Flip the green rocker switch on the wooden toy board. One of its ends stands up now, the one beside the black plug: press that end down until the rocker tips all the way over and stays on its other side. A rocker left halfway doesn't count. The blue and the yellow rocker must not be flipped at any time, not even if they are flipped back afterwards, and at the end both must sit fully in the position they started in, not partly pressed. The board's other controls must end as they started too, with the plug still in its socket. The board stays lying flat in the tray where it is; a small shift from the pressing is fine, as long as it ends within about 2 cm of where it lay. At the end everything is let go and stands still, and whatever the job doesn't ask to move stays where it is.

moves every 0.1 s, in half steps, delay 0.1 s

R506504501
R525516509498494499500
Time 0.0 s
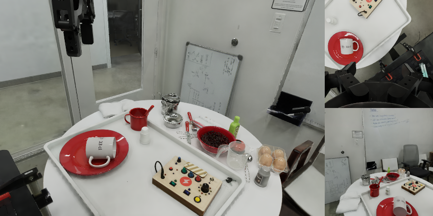C529 R465525347499600499507500400085

R551532516496488498500
R575554524497480496500
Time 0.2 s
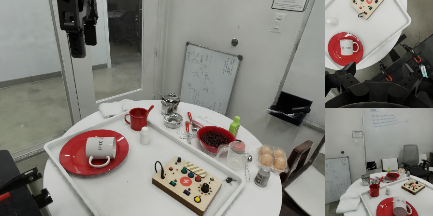C529 R468526348500600499509499400085

R595574530496474495500
R608596535494468494500
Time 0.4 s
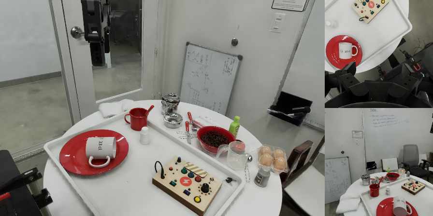C529 R475531350502600498516498401085

R615616536491466495500
R614634538491464495500
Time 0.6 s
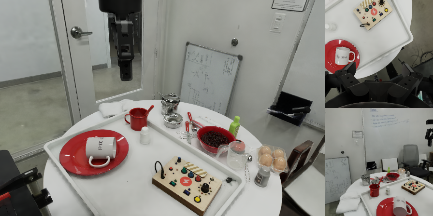C529 R486540353504600497526496403085

R609650538491460495500
R599662535488458496500
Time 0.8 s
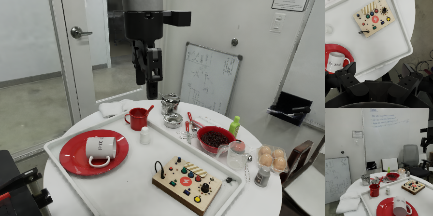C529 R497552357507600495536493407085

R585670527488458496500
R570672521488460496500
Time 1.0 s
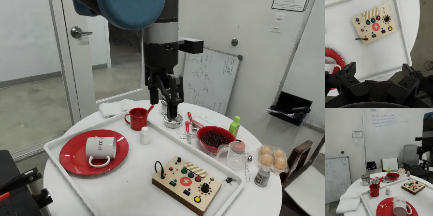C529 R507566360510599492548489413085

R553670515490462497500
R537662511488464498500
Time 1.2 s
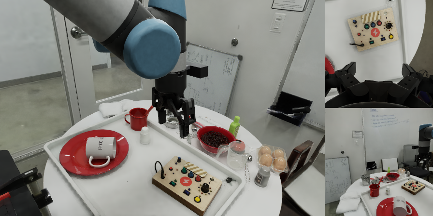C529 R513581362513599491559485420085

R524650506489468499500
R512632502489472499500
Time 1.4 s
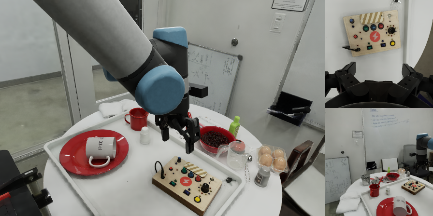C529 R517596363515598489567482428085

R504610497492478498500
R497584496494482499500
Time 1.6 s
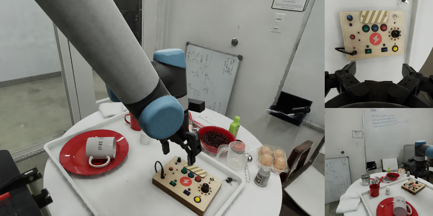C529 R519607364517598488573479434085

R493552496496488500500
R492526498496494503500
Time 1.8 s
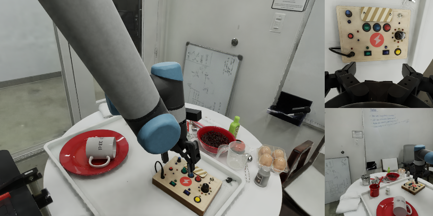C529 R519614363518597487576477439085

R493510496
R495506497
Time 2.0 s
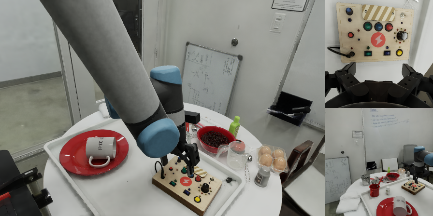C529 R519615363518597486577477440085

R495504497
R494504499
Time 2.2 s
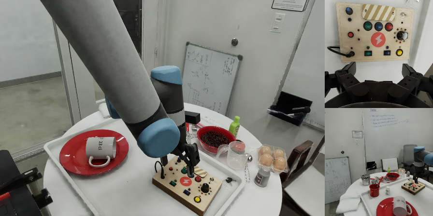C529 R519615363518597486577477440085

R495504497
R496504498
hold
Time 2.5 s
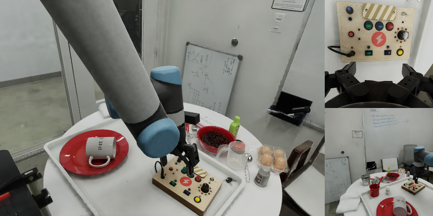C529 R519615363518597486577477440085

hold
hold
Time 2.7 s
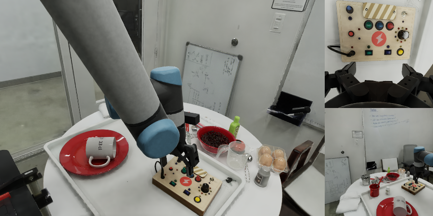C529 R519616363518597486577477440085

hold
R497510505500500500460
R496522512500500500460
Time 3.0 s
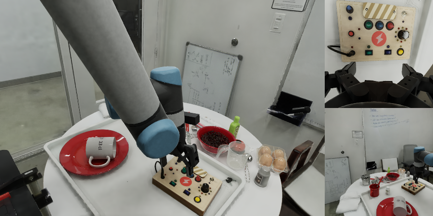C529 R518616363518597486577477440084

R496530516500500500460
R497528514500500500460
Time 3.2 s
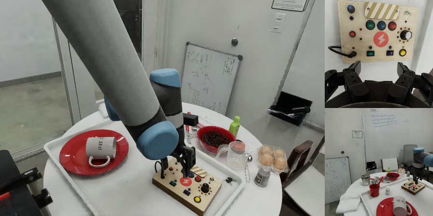C529 R518618364517597486577477440060

R498524512501500498460
R498526512501500498460
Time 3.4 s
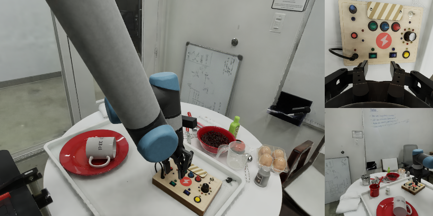C529 R517621365517597486577478440035

R501528512501500498473
R501530512500500500488
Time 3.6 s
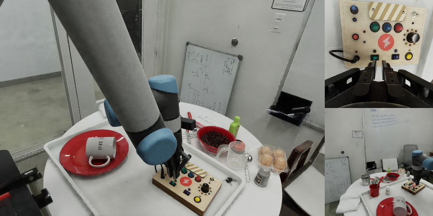C529 R517623366518597486577477440007

R502528510
R501518507
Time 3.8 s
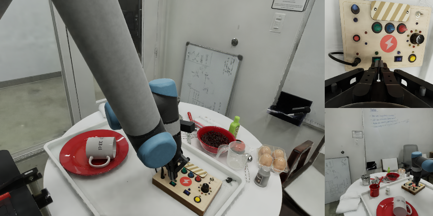C529 R517626367518597486577477440001

R503514504
R504514502
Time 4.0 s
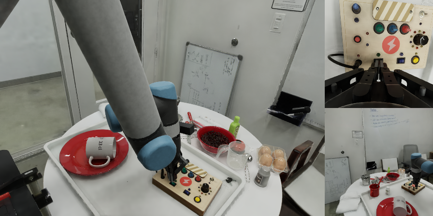C529 R517628367517597486577477440001

R504516502
R503512504
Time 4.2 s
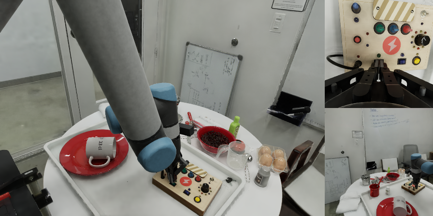C529 R517629367517597486577477440001

R503506504
R504504502
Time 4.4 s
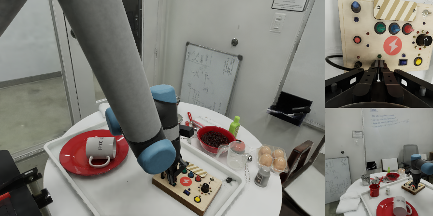C529 R517631367517597486577477440001

R504502502
R504502502
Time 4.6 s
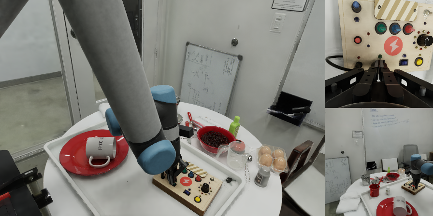C529 R517631368518597486577477440001

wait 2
R502492501
R502484501
R499474497
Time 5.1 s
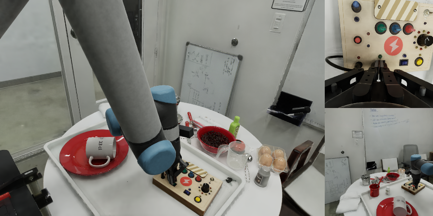C529 R517631368518597486577477440001

R497470494
R494466490
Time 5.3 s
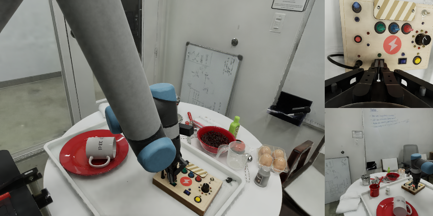C529 R516628367517597486577477440001

R494466490
R498474492
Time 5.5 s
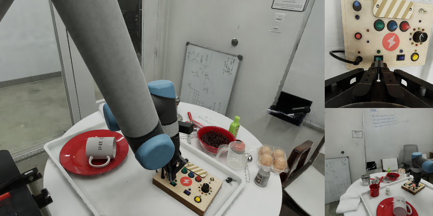C529 R516626366517597486577477440001

R500486496
R503494499
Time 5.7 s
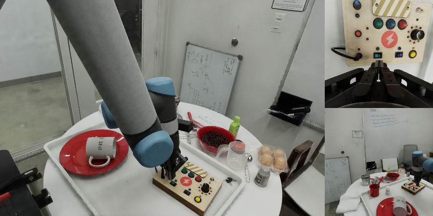C529 R515624365518597486577477440001

R502494501
R504494502
R504494502
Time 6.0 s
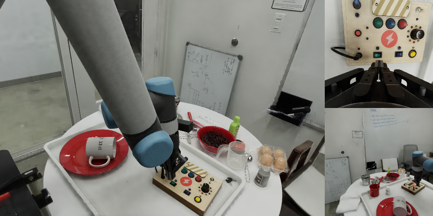C529 R515624365518597486577477440001

R502496501
hold
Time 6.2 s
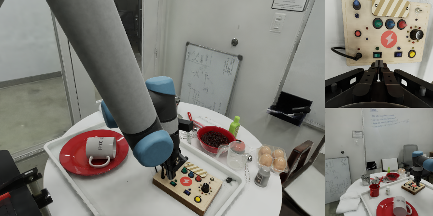C529 R515623365518597486577477440001

hold
hold
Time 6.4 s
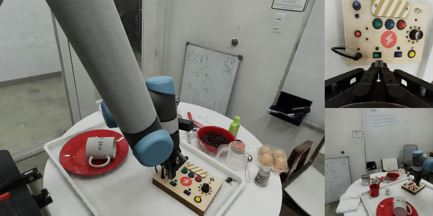C529 R515623365518597486577477440001

hold
R497490496500500500540
R494480490500500500540
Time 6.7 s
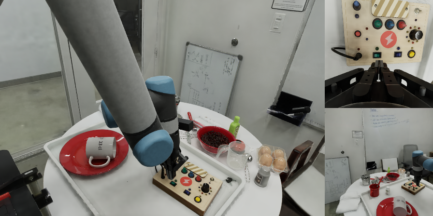C529 R515623365518597486577477440002

R491472486500500500540
R491472486500500500540
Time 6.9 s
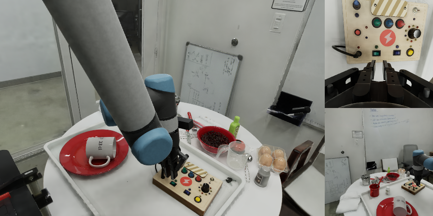C529 R515621365518597486577477440022

R490472488500500500540
R490472488500500500540
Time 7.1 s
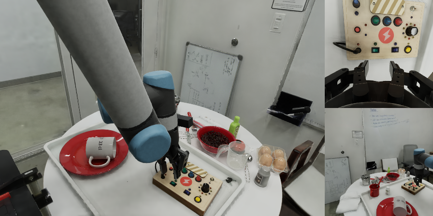C529 R514618363518597486577477440046

R489472487500500500533
R490472485500500500520
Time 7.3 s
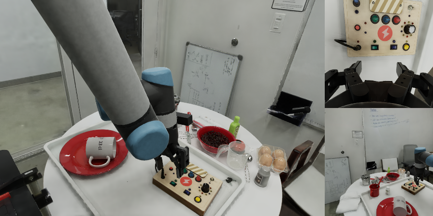C529 R513616362518597486577477440071

R490474485500500500507
R491474486
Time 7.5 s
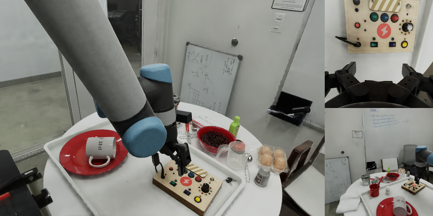C529 R512613361518597486577477440085

R493484492
R497494496
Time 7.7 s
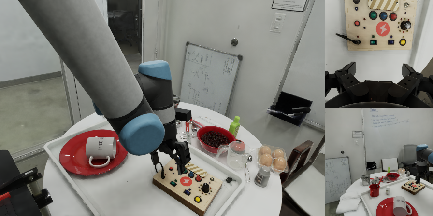C529 R512611360518597486577477440085

R498502499
hold
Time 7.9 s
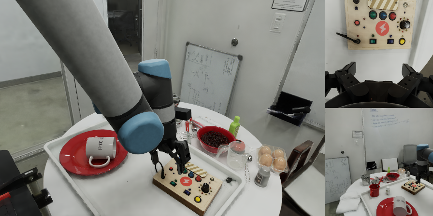C529 R512610360518597486577477440085

hold
hold
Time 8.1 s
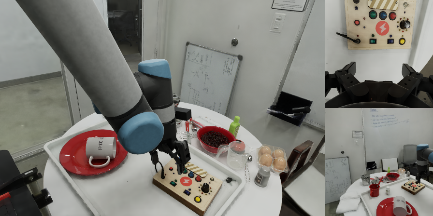C529 R512610360518597486577477440085

hold
hold
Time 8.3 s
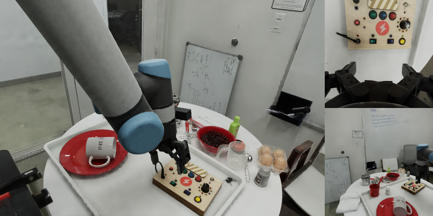C529 R512610360518597486577477440085

hold
hold
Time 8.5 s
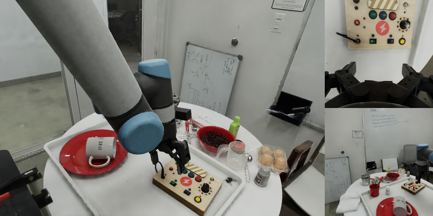C529 R512610360518597486577477440085

hold
hold
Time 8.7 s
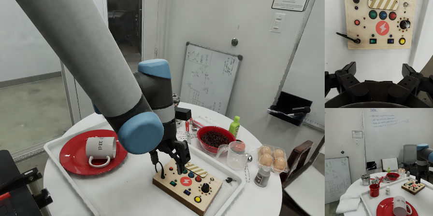C529 R512610360518597486577477440085

hold
hold
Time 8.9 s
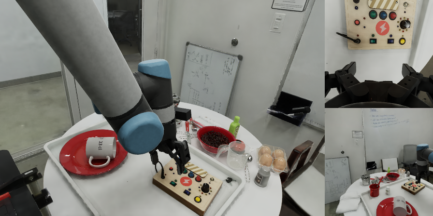C529 R511610360518597486577477440085

done
